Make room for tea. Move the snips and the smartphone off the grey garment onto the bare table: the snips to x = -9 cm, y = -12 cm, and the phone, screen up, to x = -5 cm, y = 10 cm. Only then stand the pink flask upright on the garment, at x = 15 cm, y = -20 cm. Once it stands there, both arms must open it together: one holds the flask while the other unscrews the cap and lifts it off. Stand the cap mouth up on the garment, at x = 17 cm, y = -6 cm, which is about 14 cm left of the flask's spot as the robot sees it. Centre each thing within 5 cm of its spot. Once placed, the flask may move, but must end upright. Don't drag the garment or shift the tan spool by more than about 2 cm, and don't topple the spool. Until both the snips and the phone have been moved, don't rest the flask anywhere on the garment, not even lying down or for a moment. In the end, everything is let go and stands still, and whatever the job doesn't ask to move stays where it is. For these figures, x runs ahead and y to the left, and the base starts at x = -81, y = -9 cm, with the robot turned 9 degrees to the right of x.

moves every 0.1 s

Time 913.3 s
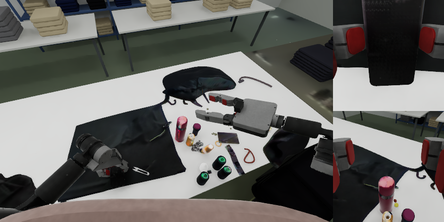C552 R548627359425535557561500580106e663580254 L428726311500600501598500522063e411619251 E500552

L484501472500516500490
L479502464500519500490
L476501460500523500490
L475501458499523501490
L476502458499523501490
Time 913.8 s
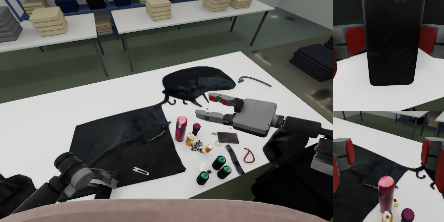C552 R548627359425535557561500580106e663580254 L416726291500600501598500482063e397622234 E500552

L476501457500524500490
L475501457500523500490
L474501457499523500490
L474501456499524500490
L475502458500523500490
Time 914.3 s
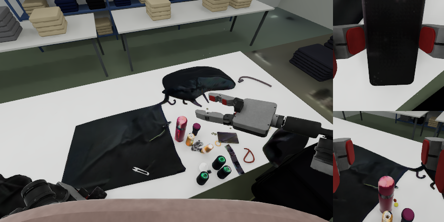C552 R548627359425535557560500580106e663580254 L404726269501600501581500441063e378615216 E500552

L476502458500522501490
L480505464499519501490
L483509471499515500490
L489512484500509500490
L494514490500504501490
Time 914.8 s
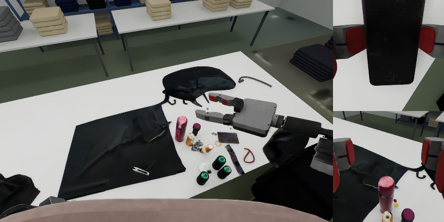C552 R548627359425535557560500580106e663580254 L395730255500600500562500422063e367606207 E500552

L499511497
L499509499
L500506500
L500503499
L500501500
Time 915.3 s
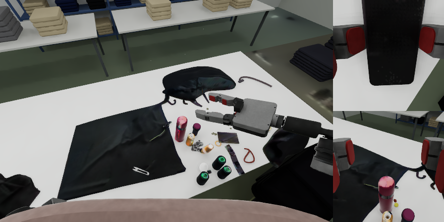C552 R548627359425535557560500580106e663580254 L395734255500600500562501421063e368606206 E500552

hold
hold
hold
L500500500500500500540
L500500500500500500540
L500498500500500500527
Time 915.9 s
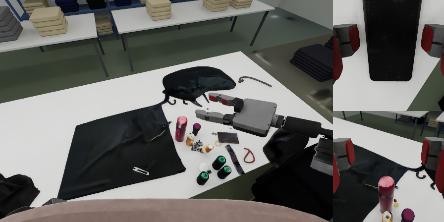C552 R548627359425535557560500580106e663580254 L395734255500600501562501421095e367606207 E500552

L500496500500500500505
L503490503500500499500
L505486505500501498500
L517486517502503493500
L527486528504505490500
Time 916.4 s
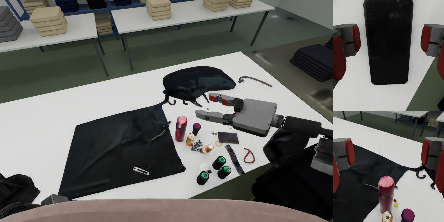C552 R548627359425535557560500580106e663580254 L401728259507600502559497419098e364605209 E500552

L534487537505506487500
L539489541505507485500
L538487539505507486500
L538484541506507486500
L539479539505507485500
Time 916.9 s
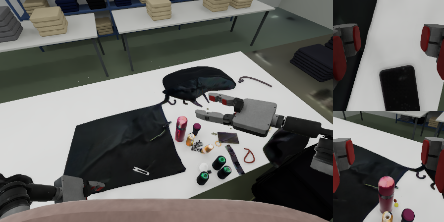C552 R548627359425535557560500580106e663580254 L423720280535593509546491412098e357603223 E500552

L537474537505508484500e482487535
L536471536506508484500
L535471534506507485500
L533467531505507485500
L531462530505507485500
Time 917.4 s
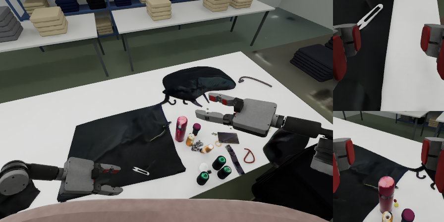C552 R548627359425535557560500580106e663580254 L441705296560579510530489405098e351597239 E500552

L529457529506507484500
L529454527506507483500
L526452526506507483500
L525450524505507483500
L520447522505507483500
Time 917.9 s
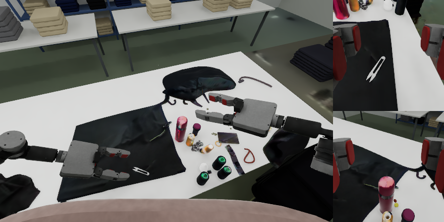C552 R548627359425535557560500580106e663580254 L456679309584554505511493401098e355597252 E500552

L514447518506507484500
L513445517506506484500
L511447515505506485500
L507463511504505489500
L506475509503503493500
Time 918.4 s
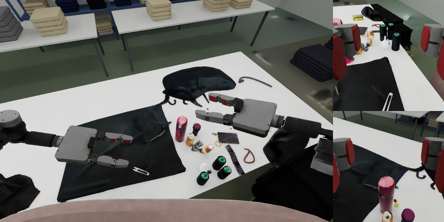C552 R548627359425535557561500580106e663580254 L462654315595531499499501400098e362598262 E500552

L503489504501501497500
L501498501
hold
hold
R500508500e500508500 L500507500e501507502
R500515500e500515500 L500514500e501514502
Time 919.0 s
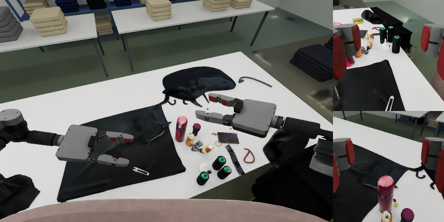C552 R549629360426535557561499580106e663581254 L462654316596529499498501400098e364600264 E500552

R500517500e501518501 L501516500e498519500
R500518500e501519501 L500518500e497521500
R500518500e501518500 L500518499e499519501
R500518500e500517500 L500518499e500518501
R500518500e501517500 L500518500e500518501
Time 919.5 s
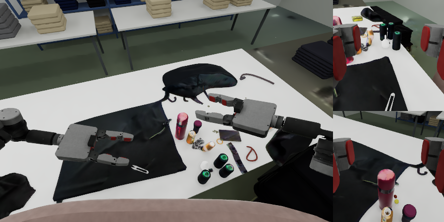C552 R544630357425535557560500580106e658583252 L458655314596529499498502400098e359601261 E500552

R500517500e501517500 L500518500e500518502
R500518500e501517500 L500517500e500518501
R501518500e501517500 L500517500e500518501
R500517500e501517500 L500518500e500518501
R500518500e501518500 L500518500e500518501
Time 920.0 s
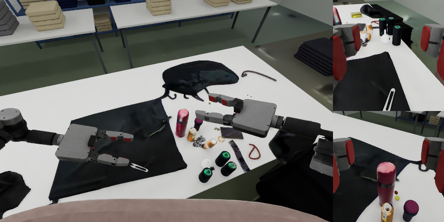C552 R540630359425535556560500580106e655583254 L455655315596529499499502400098e356601262 E500552

R500518500e501517500 L500518500e500518501
R500518500e501517500 L500518500e500518501
R500517500e501517500 L500517499e500518501
R500517500e501517500 L500517500e500518501
R500517500e501517500 L500518500e500518501
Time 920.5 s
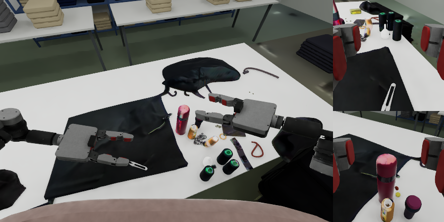C552 R543629358426535557561500579106e656581252 L457654315596529498497502400098e358600264 E500552

R500518500e501518500 L500518500e500518501
R500518500e501517500 L500518500e500518501
R501518500e501517500 L500518500e501518501
R500517500e501517500 L500517500e500518501
R500517500e502518501 L501515500e497520500
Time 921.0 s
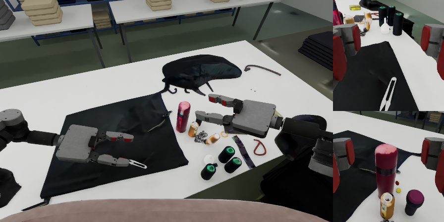C553 R543631357426535557561500579106e657584251 L457656314596529498498502400098e359602262 E500552

R500519499e502519501 L501518499e497522500
R500518500e501518500 L500519500e499519501
R500518500e501518500 L500518500e500518502
R500518500e501517500 L500517500e500518501
R500518500e501517500 L500518500e500518501
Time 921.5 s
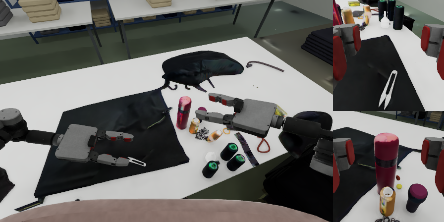C552 R549631359425535557561500580106e664584253 L463656315596529499498502400098e365602263 E500552

R500517500e501517500 L500518500e500518501
R500518500e501517500 L500517500e500518501
R501518500e501517500 L500517500e500518501
R500517500e501517500 L500518500e500518501
R500518500e500518500 L500518500e500519501
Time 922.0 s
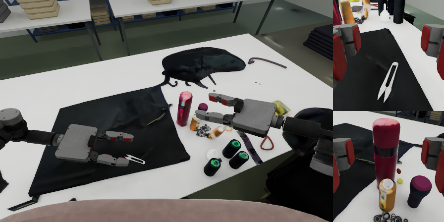C552 R544629358425535556560500580106e659582254 L458654314596529499499501400098e360600260 E500552

R500518500e500518500 L500518500e500518501
R500517500e501517500 L500518500e500518501
R500517500e501517500 L501517499e500518501
R500518500e500517500 L500517499e500518501
R500518500e501517500 L500518500e500518501
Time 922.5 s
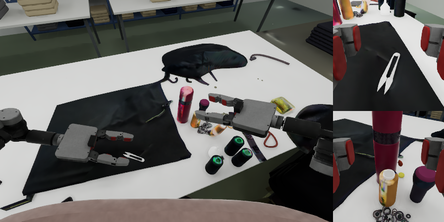C552 R544629358425535556560500580106e659581253 L459654314596529499499502400098e360599262 E500552

R500512500e501511500 L500512500e500513502
R500506500e501505500 L500506500e500506501
R500502500e501502500 L500502500e500503501
R500502500e501503500 L500503500e499504501
R500502500e501503500 L500503500e499505501
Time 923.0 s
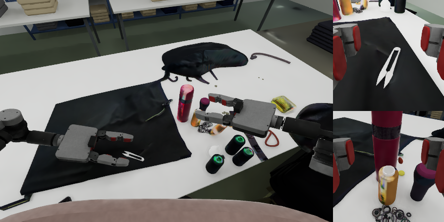C552 R544628358425535557560500580106e659581252 L458654314596530499498501400098e360599262 E500552

R500503500e501504501 L500502500e498505500
R500503500e502504501 L500502500e497505500
R500503500e502504501 L501503500e496506500
R500503500e502504501 L500503500e496507500
R500503500e501504500 L499504499e499505501
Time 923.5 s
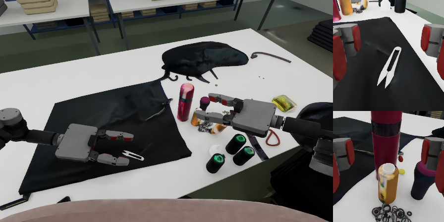C552 R545628358425535557561500580106e659581252 L458653315596529499498502400098e360599262 E500552

R500502500e501502500 L500502500e500503501
R500503500e501503500 L500503500e499504501
R500503500e501503500 L500503500e499504501
R501503500e502503501 L501502500e498505501
R501503500e502503501 L501502500e497505500
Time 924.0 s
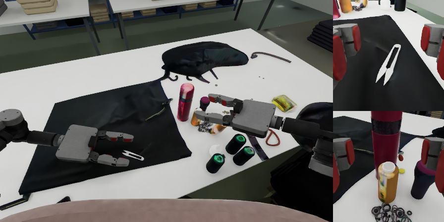C552 R545629358425535557560500580106e659582252 L458655314596530499498501400098e360600262 E500552

R500503500e502504501 L500503500e496506500
R500502500e502504501 L500503500e496507500
R500503500e501503500 L500503499e499505501
Re500501500 Le500501501
Re501501500 Le500501501
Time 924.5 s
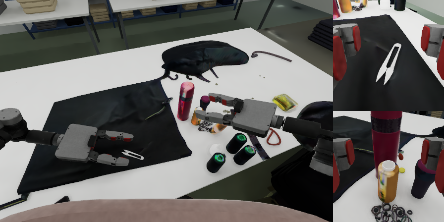C552 R543628360425535557560500580106e658581255 L457653317596529499498502400098e359599264 E500552

Re501500500 Le500501501
Re501500500 Le500501502
hold
hold
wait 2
L502505500500500500460
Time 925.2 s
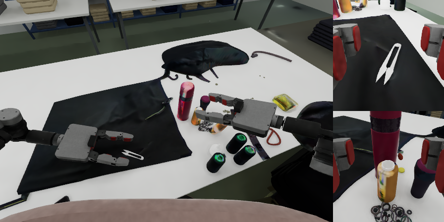C552 R544628361425535557560500580106e658581256 L457654317596529499499502400079e359599264 E500552

L505509499500500500460
L508515498500500500489
L509519497
L507516497500500500510
L504514499
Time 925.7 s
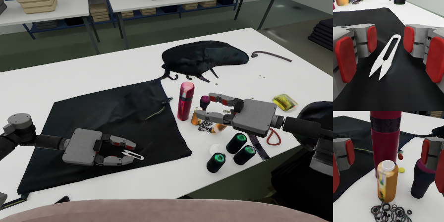C552 R543628361425535557560500580106e658581256 L460662315596530499499502400047e363602265 E500552

L501511500
L500506500
L500504500
L500504500
L500503500
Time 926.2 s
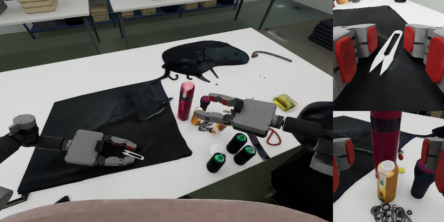C552 R544628361425535557560500580106e658581256 L461663316596529499499503400046e365602267 E500552

hold
hold
hold
L500501500500500500472
L500501500500500500472
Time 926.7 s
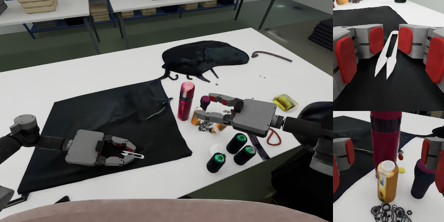C552 R544628361425535557560500580106e658581256 L461664316596529499498502400017e366602267 E500552

hold
hold
hold
hold
L500499500
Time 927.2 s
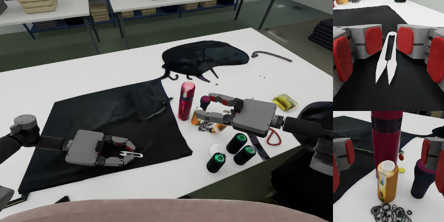C552 R544628361425535557560500580106e658581256 L461664316596529499498503400017e366602267 E500552

L500497500
L498493497
L497489495
L497488492
L496488490
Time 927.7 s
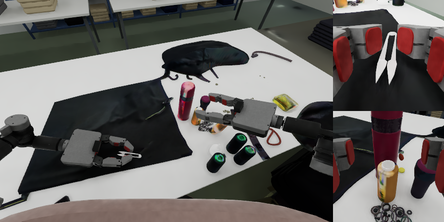C552 R543628361425535557560500580106e658581256 L460660314596529499499502400017e361602263 E500552

L497494494
L499500498
hold
hold
L498500495500498500500
L497500490500496500500
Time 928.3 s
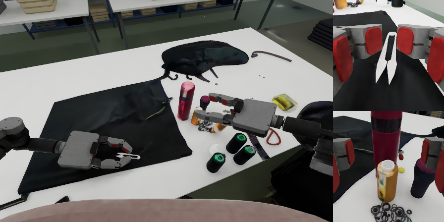C552 R544628361425535557560500580106e658581255 L459658311596529501501502400017e357602255 E500552

L492501478500493500500
L489501469500489500500
L486502458499486501500
L484502452499484501500
L483503450500484500500e509483405
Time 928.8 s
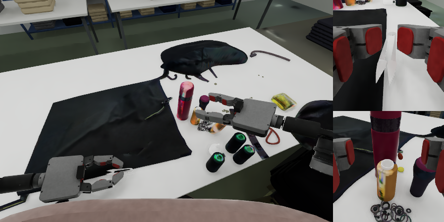C552 R543628361425535557560500580106e658581256 L453658293592529524524504403017e350597219 E500552

L484503450500484500500e526481408
L485504459499485500500
L487506464499487500500
L491510476500491500500
L495513485499494500500
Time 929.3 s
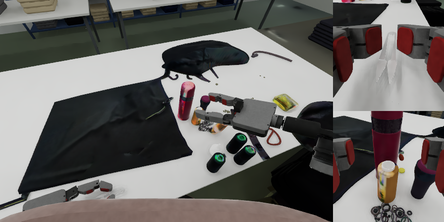C552 R543628361425535557560500580106e658581256 L447661275585529544545504411017e363590188 E500552

L498511494500497500500
L500509499
L500505501
L500503501
hold
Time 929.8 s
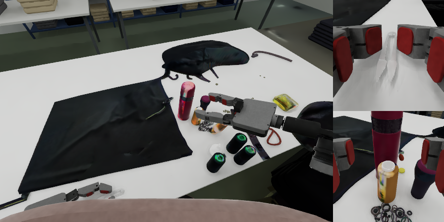C552 R543628361425535557560500580106e658581256 L446664274584529546547504412017e365591187 E500552

hold
hold
hold
R497501502 L500500500500500500540
R494502504 L500499500500500500540
R487503508501498500500 L500497500500500500518
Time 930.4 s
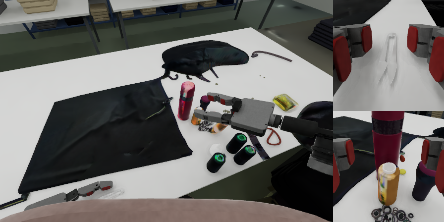C552 R542628361425534556560500580106e657582257 L446664275584529546547504412056e365591187 E500552

R482505512 L500495500500500500505
R479504515500498500500 L499489501499502502500
R477504514 L498484503499503503500
R479506513500498500500 L494479509500509506500
R480505513 L489478514498514510500
